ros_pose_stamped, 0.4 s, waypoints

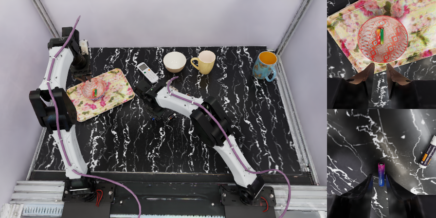R 346 60 18, 36 -5 -93, -57 -80 -17, 22. L 459 361 148, 33 5 -94, 12 -99 -2, 22. Camera -160 -26 952, 50 5 -87, 3 -100 -4
right_pose: {position: {x: 0.3462, y: 0.0603, z: 0.0184}, orientation: {x: -0.932, y: 0.313, z: -0.180, w: 0.032}}
right_gripper: {position: 0.0224}
left_pose: {position: {x: 0.4589, y: 0.3607, z: 0.1480}, orientation: {x: -0.984, y: -0.057, z: -0.170, w: 0.018}}
left_gripper: {position: 0.0216}

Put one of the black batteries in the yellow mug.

right_pose: {position: {x: 0.3507, y: 0.0426, z: 0.0884}, orientation: {x: -0.950, y: 0.258, z: -0.172, w: 0.023}}
right_gripper: {position: 0.0228}
left_gripper: {position: 0.0228}
